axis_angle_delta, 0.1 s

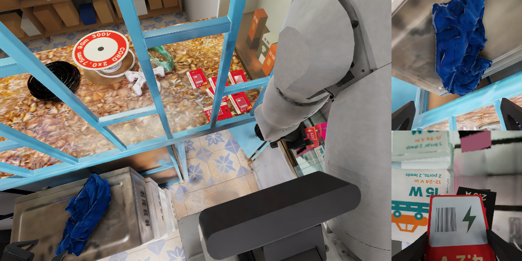R 301 -404 71, -24 -87 -44, 96 -27 0, 50. L 209 513 103, 40 -14 -91, 59 80 13, 89. Camera 166 89 722, 40 -13 -91, -30 -95 0

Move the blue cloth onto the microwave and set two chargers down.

right position: 0.0 0.2 0.1; rotation: 0.42 -0.02 0.91 1.0; gripper: 4.6
left position: 0.0 0.0 0.0; rotation: 0.86 0.31 0.41 0.1; gripper: 9.0
